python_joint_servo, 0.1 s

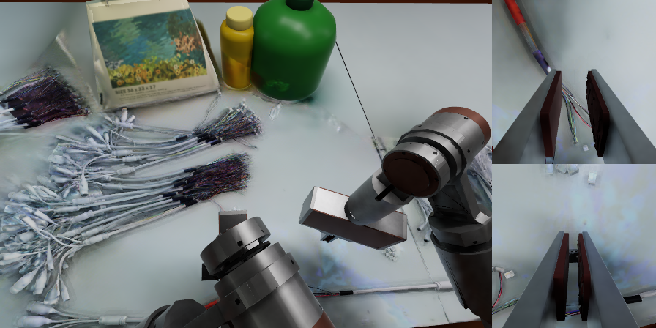R joints 137 -96 -117 -79 18 123 56, 421 -117 55, 0 0 -100, -38 -93 0, 5. L joints -104 -110 149 -103 -1 127 -152, 357 84 64, 3 0 -100, 100 1 3, 16. Camera 303 87 587, 49 -7 -87, -6 -100 4
right.servo_j([2.394, -1.684, -2.038, -1.380, 0.321, 2.153, 0.982])
right.gripper.move(0.005)
left.servo_j([-1.823, -1.924, 2.601, -1.805, -0.017, 2.222, -2.651])
left.gripper.move(0.016)

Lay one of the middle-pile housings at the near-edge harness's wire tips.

right.servo_j([2.389, -1.730, -2.151, -1.414, 0.383, 2.163, 0.822])
right.gripper.move(0.000)
left.servo_j([-1.830, -1.837, 2.513, -1.900, -0.012, 2.240, -2.634])
left.gripper.move(0.020)
